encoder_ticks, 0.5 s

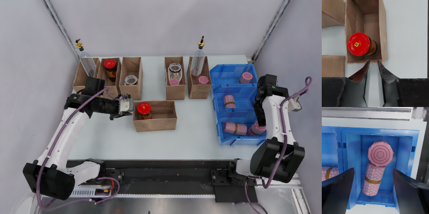R joints -16 77 68 -66 31 69, 233 -433 169, 6 -55 -83, -100 -4 -5, 68. L joints -12 66 65 -60 47 71, 229 157 231, 18 -79 -59, -97 -3 -26, 12. Camera -170 7 951, 51 2 -86, 1 -100 -2
1862,2923,2816,1293,2399,2830,68,1908,2803,2793,1366,2581,2856,12

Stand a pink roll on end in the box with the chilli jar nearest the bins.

1815,2951,2801,1295,2426,2850,69,1910,2814,2800,1384,2574,2876,11
